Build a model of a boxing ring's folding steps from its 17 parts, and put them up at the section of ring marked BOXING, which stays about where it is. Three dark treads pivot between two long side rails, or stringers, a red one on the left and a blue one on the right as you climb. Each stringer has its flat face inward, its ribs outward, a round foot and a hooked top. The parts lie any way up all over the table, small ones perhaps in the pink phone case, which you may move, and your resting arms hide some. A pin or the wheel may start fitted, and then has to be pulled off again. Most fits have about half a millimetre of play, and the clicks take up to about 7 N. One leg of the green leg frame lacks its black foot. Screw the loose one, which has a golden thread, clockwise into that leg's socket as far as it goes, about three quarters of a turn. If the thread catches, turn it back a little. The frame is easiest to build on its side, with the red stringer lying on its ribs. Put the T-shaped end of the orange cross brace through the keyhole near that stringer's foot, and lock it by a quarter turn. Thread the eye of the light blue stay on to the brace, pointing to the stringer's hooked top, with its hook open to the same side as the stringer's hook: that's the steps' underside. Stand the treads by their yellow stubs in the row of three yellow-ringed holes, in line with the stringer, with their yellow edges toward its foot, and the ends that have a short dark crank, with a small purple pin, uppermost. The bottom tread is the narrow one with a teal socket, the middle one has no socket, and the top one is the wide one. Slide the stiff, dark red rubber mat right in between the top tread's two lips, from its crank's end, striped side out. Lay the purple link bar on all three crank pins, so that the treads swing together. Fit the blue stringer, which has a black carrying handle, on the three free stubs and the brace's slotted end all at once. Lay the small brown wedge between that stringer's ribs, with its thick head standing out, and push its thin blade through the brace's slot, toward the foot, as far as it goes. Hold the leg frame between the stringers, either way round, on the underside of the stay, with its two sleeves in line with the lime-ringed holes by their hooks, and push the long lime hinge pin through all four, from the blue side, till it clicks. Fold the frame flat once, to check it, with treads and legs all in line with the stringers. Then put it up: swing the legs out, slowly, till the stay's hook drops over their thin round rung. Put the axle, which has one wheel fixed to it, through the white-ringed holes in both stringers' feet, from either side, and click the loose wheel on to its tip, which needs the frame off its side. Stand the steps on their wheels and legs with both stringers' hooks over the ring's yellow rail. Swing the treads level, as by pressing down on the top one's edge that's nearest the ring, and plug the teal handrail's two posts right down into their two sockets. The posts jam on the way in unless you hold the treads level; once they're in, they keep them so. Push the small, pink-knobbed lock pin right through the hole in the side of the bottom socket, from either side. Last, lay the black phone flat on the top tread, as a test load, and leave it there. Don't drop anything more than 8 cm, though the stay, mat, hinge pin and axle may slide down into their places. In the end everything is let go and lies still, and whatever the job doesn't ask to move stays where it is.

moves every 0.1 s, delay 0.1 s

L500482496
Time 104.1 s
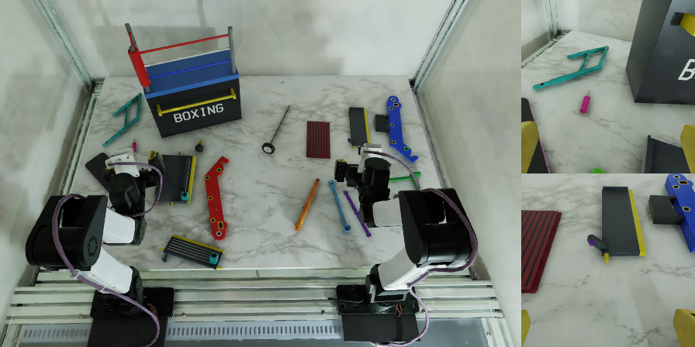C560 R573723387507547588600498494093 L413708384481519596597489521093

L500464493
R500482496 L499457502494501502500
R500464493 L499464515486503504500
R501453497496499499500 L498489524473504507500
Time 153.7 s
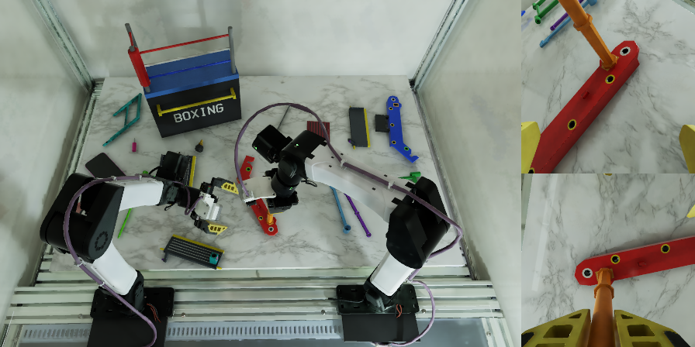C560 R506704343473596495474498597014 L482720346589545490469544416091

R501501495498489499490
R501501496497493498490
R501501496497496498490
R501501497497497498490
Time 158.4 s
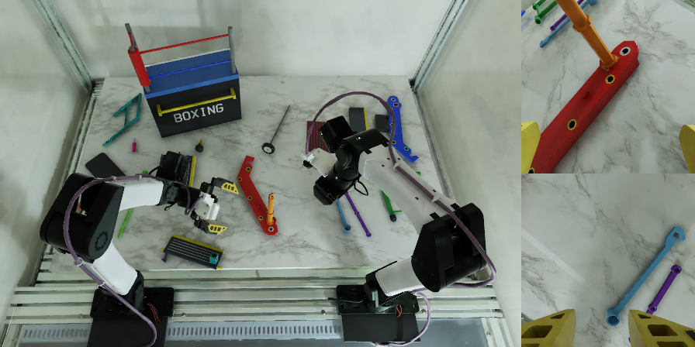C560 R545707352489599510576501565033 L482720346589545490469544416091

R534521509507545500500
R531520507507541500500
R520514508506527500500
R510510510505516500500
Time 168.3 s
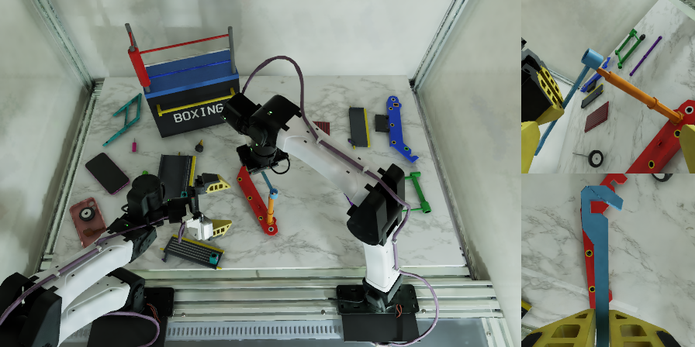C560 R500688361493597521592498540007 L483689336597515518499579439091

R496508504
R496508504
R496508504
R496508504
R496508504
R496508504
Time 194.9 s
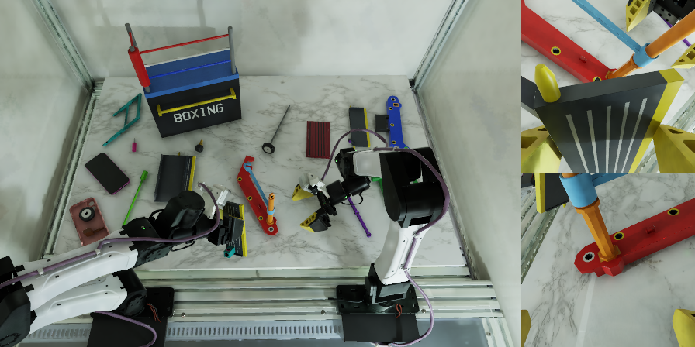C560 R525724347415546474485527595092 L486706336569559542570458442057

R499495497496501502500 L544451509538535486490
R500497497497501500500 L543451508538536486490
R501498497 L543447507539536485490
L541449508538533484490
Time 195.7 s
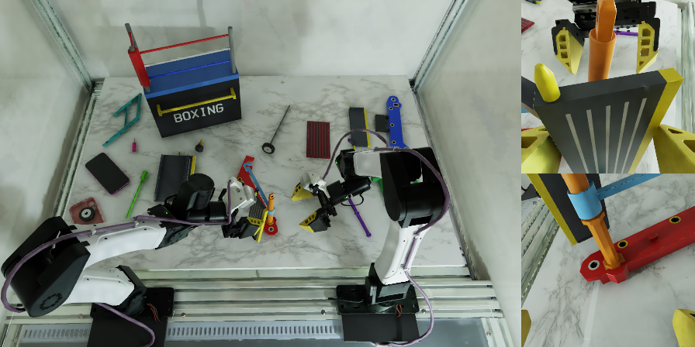C560 R524723346413542474486530594092 L501705339589542519526488404057

L514471504514508487490
L511472503511507488490
L510474503510506490490
L509476503509505490490
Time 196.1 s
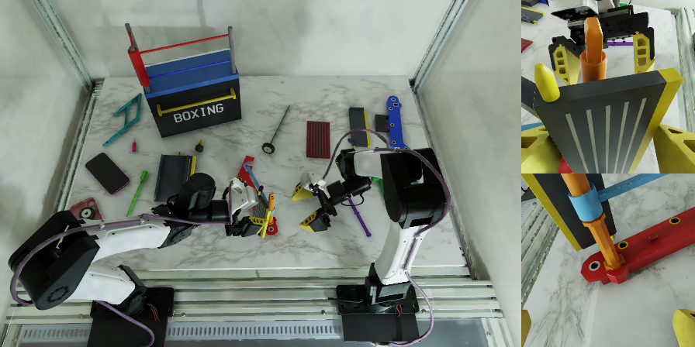C560 R524722346413542474486530595092 L503704339591537518522494403057

L508477503508505491490
L508478503507504492490
L506481503506503493490
L506484503505502494490
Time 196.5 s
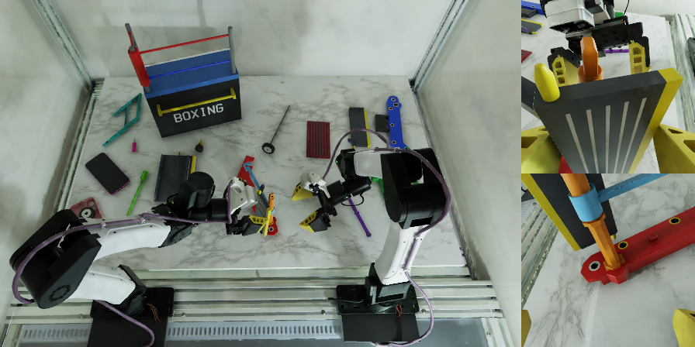C560 R524722346413542474486530594092 L504702339593533516519496402057

L504487503504501496490
L503491503503500497490
L502494503
L501495503
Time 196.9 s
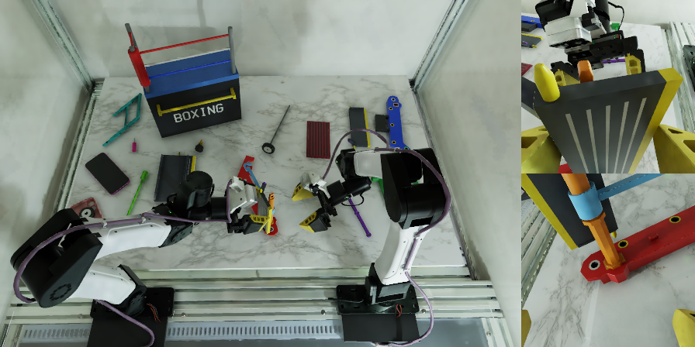C560 R525722346413543474486530594092 L505699339595528516517499401057

L501497502
L500499502
hold
hold
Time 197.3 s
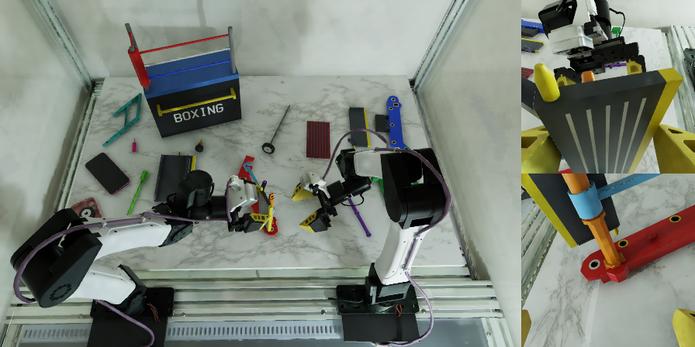C560 R525722346414543474486530594092 L505698340595527516517500401057

hold
L500504501
L500507502
L500507502
L500507502
L500507501
L499507500
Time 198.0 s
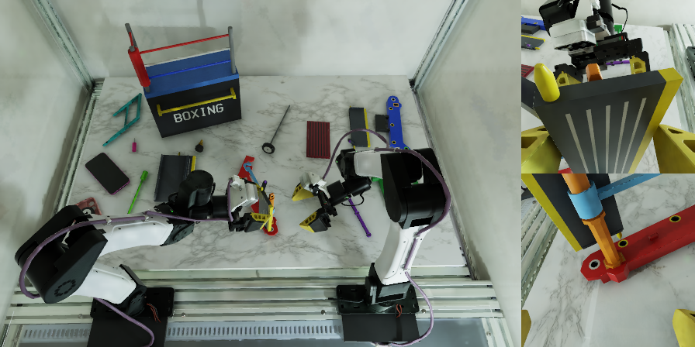C560 R525722346414543474486530594092 L505699340595528516517499402057

L499506499
L498504498
L498505497
L498506497
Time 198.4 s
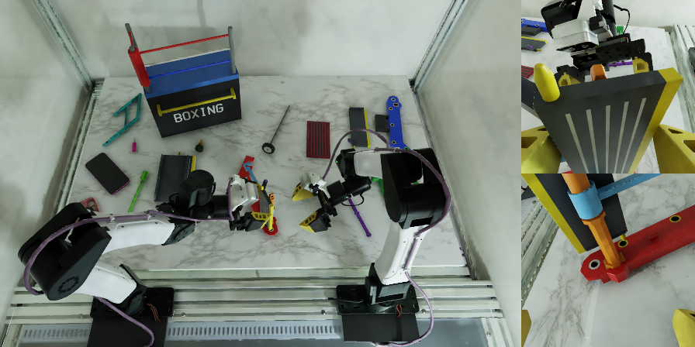C560 R525722346414543474486530594092 L506700341595527517518500402057

L498506497
L498506497
L497507496
L497506496
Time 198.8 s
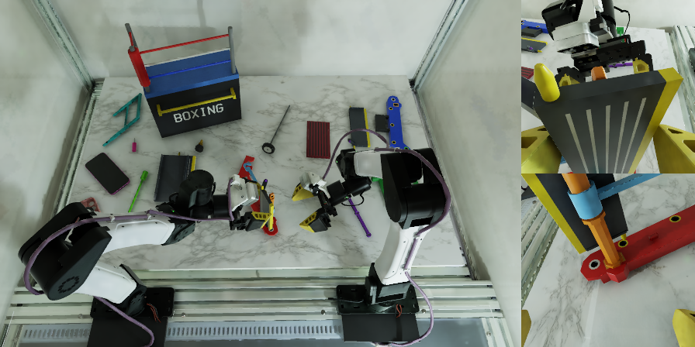C560 R525722346414543474486530594092 L506699341595526517518500402057

L498506497
L499503498
hold
hold
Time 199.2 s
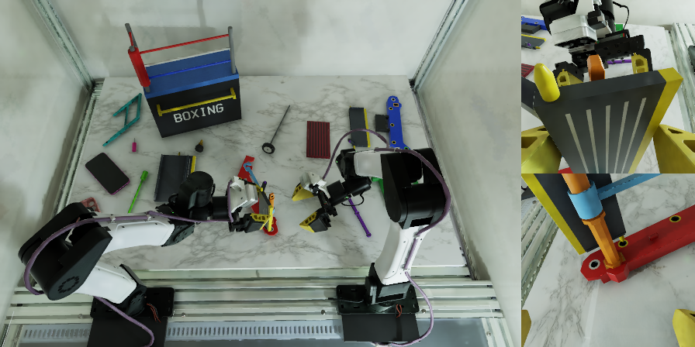C560 R525722346414543474486530594092 L505701341595527517518500402057

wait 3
L500502500
L500504500
L500505500
L500505501
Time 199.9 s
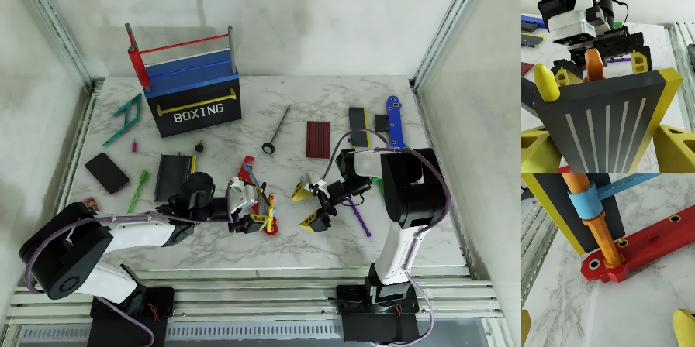C560 R525722346414543474486530594092 L505702340595528516517499402057

L501503501
L501503501
L500504501
L500506501
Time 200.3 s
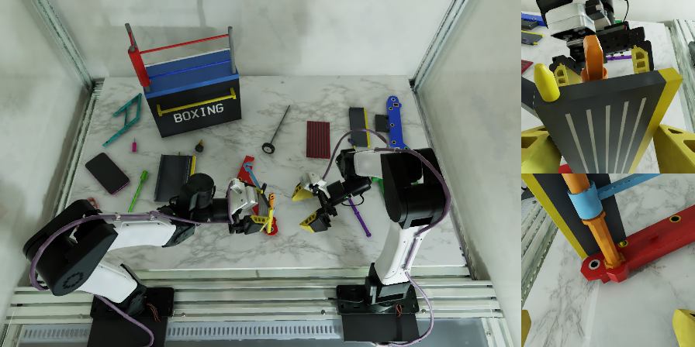C560 R525722346414543474486530594092 L505703341595528516517499402057

L500508501
L500508501
L500506501
L500505501
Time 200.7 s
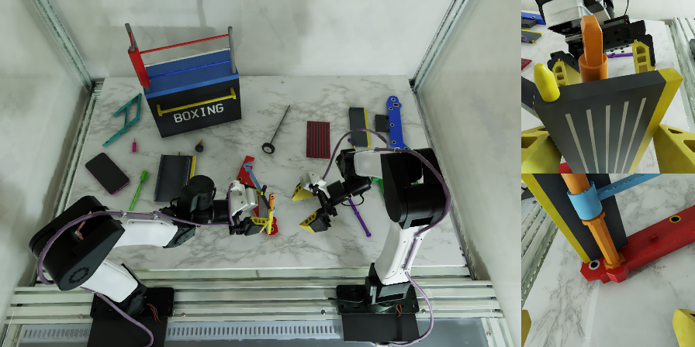C560 R525722346414543474486530594092 L505705340595527516517500401057

L500505501
L499505501
L499505501498498502490
L499505501498498502490
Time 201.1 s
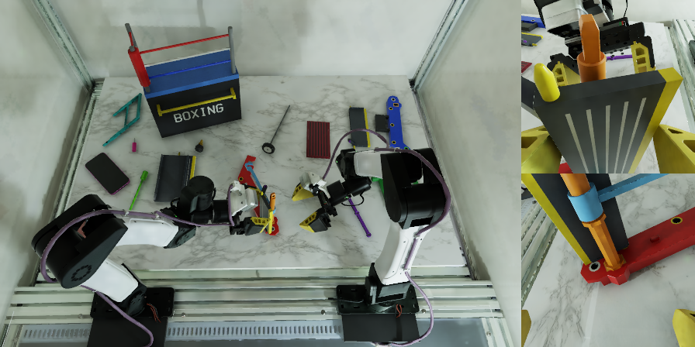C560 R525722346414543474486530595092 L506705341595526516517500401057

L499505501498498502490
L499505501498498502490
L499505501498498502490
L499505501
L499505501
L498504501
L498504501
L498504501
L499504500
L499502500499500501514
L500500500
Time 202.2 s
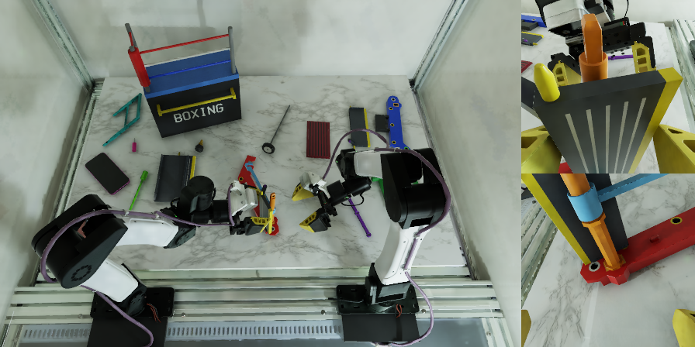C560 R525722346414543474486530595092 L506705341595526516517500401057

L500500500500500500528
L501496498501501499517
L502493499502502497508
L502492499502502497500
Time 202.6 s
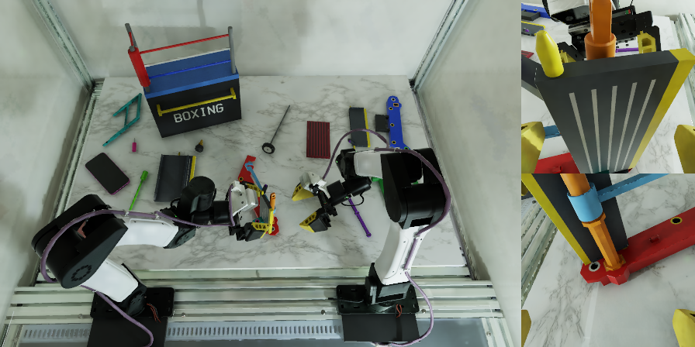C560 R525722346414543474486530595092 L505707341594530518519499402085

L503491499502502497500
L503491498502502497500
L503491498502502497500
L503491499502502497500
L503491499502502497500
L502492499502502497500
L503492499502502497500
L502492499502502497500
L502494499502502498500
L501495499
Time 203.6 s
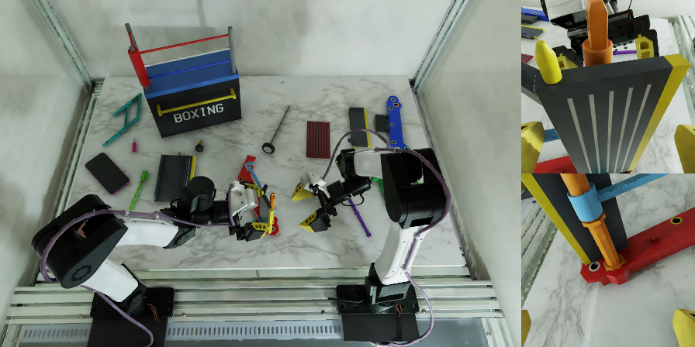C560 R525722346414543474486530595092 L505706341594528517518499402085

L501497500
L501497501
L501497501
L501498501
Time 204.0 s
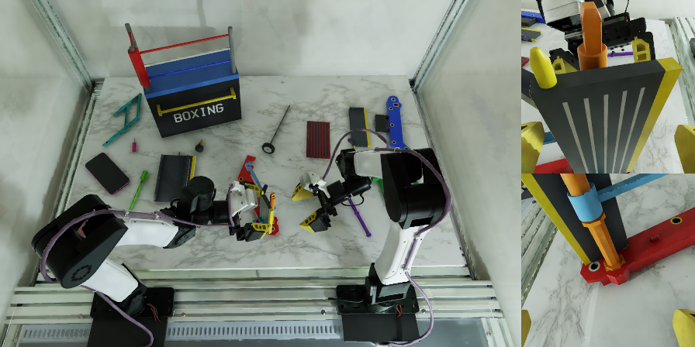C560 R525722346414543474486530595092 L505706340595527516517499401085

L501498501
L500497502
L500498502
L501498501
L501498500
L501498501
L500498502
L500498501
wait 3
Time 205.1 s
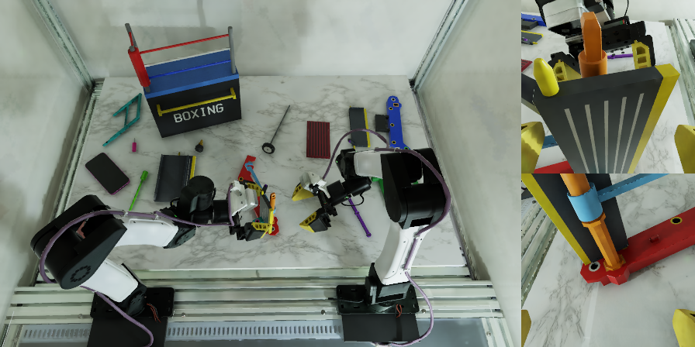C560 R525722346414543474486530595092 L505705341595527516517500401085

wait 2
L494500499
L487498498
R515499519497512494490 L481497496
R530497538494523487490 L476503494497500502500
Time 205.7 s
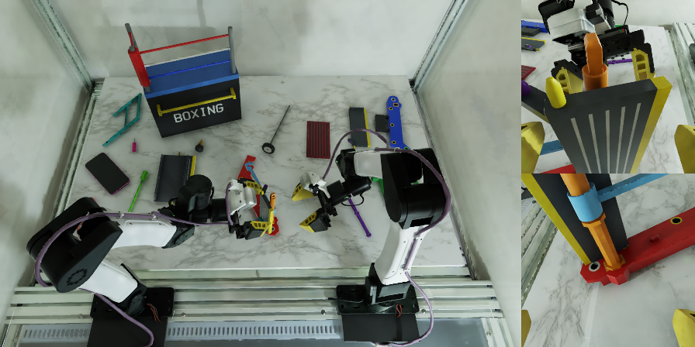C560 R525722347413543475487530595090 L505701341596524517517503402085

R543495554492533481494 L470512489495500505500
R546494560491536478500 L465518486493501506500
R546494565491538476500 L472521487492501507500
R547494568491539475500 L483523488492502506500
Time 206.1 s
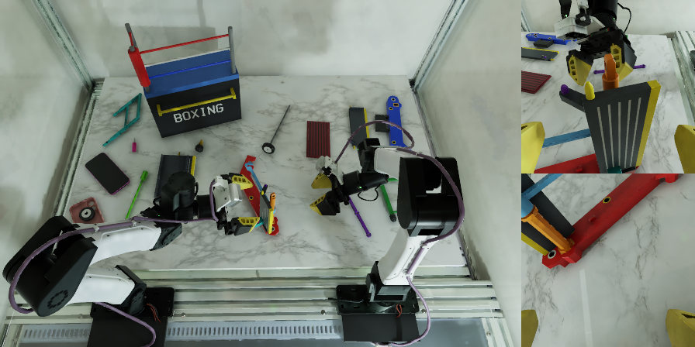C560 R536721357416553494516536592083 L498696341596520520519506402085

R549494569491540475500 L492527488491502507500
R552493570491541475500 L493528489491501506500
R554492571492543475500 L493526491491501506500
R556493570491544475500 L494524491492501505500
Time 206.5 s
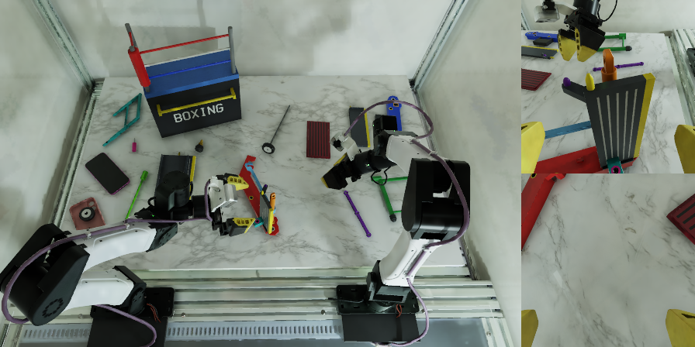C560 R551719378435574518561535571083 L495696340596522519518505402085

R557498569490544475500 L495519494493500504500
R558502566489545475500 L497513497496500503500
R558504559488544475500 L498508499497500502500
R556503552487543476500 L499504500
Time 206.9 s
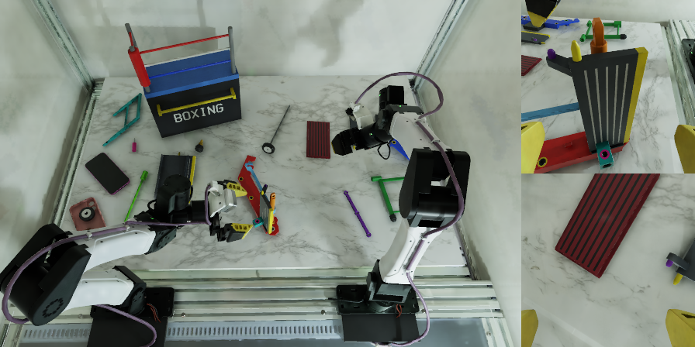C560 R565715399465587534590521539083 L494701338595526517517501401085

R549504542488538479500 L500503500
R544504533489533481500
R531507516491523486500
R519507505493514490500
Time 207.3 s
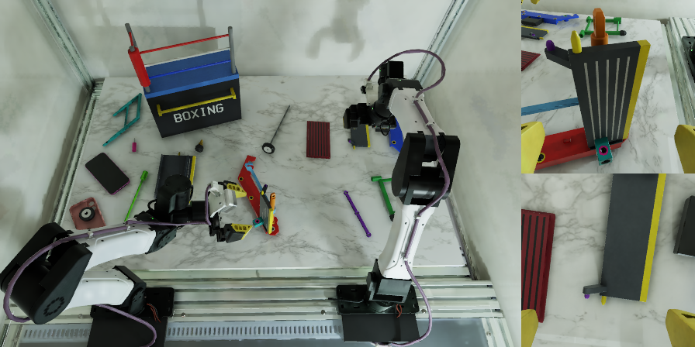C560 R577713414489593534599508508083 L494702338595527516517499401085

R511508498495508493500
R507506500497505494500
R505505504499503495500
R505505505499503495500
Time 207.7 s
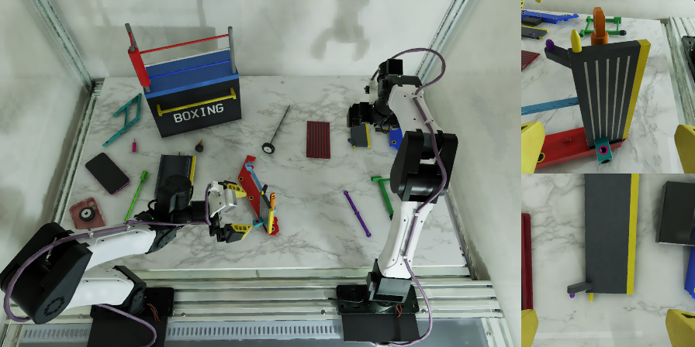C560 R581714413498595530600503497083 L494702338595527516517499401085

R503504505499502496500
R501504504
R500501502
hold
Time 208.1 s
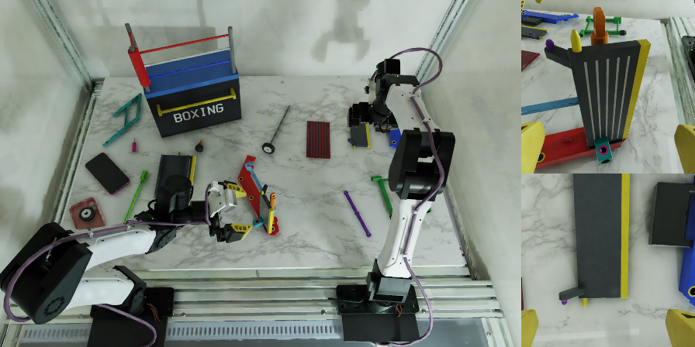C560 R582716414502596529600500495083 L494702338595527516517499401085

hold
hold
hold
hold
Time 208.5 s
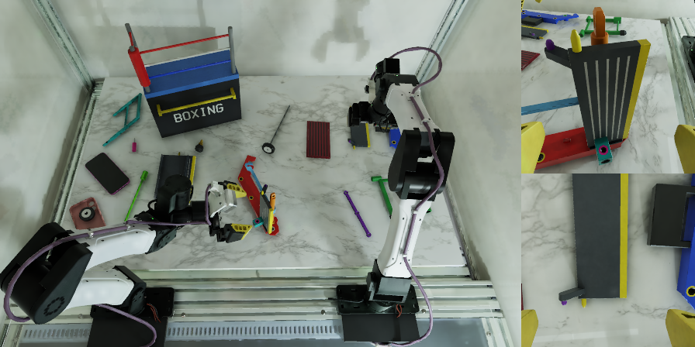C560 R582715414502596529600499495083 L494702338595527516517499401085

R500510502
R499518505
R499526508
R499530511
R499527511
R499523509
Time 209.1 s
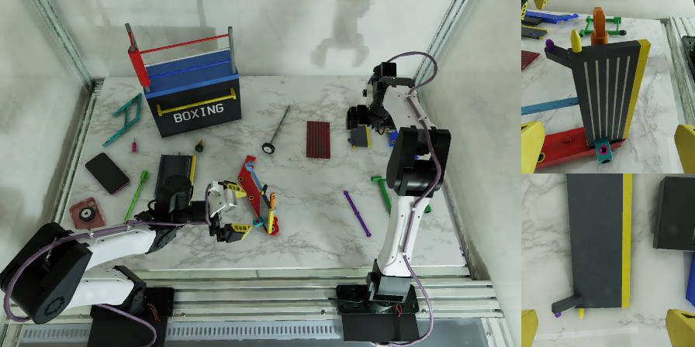C560 R582720415502596527600499495083 L494702338595527516517499401085

R499520508
R499519508
R499520508
R499521507
